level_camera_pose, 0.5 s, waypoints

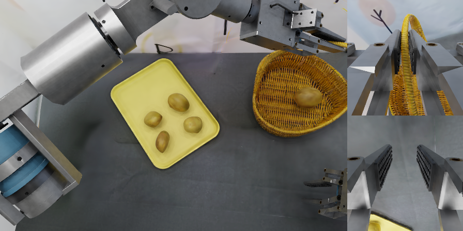R 251 677 28, -19 98 4, -29 -2 -96, 31. L 265 480 293, 83 55 3, -16 29 -94, 9. Camera 768, -9 95 31, 100 9 0
R563669257481598504471498404031 L566620323583555503484529406009

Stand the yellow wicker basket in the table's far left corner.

R564670257481598504471498404032 L562610320584555503485529405000
